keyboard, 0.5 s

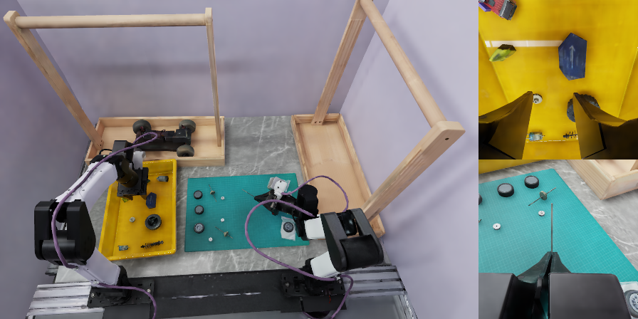R 74 884 439, -89 15 44, 42 -11 90, 1. L -361 894 454, -1 97 26, 100 -1 5, 47. Camera 972, 1 82 57, 100 -1 0

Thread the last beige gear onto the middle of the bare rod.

R> x1 L> a14 f7 s19 k3 e3 x1
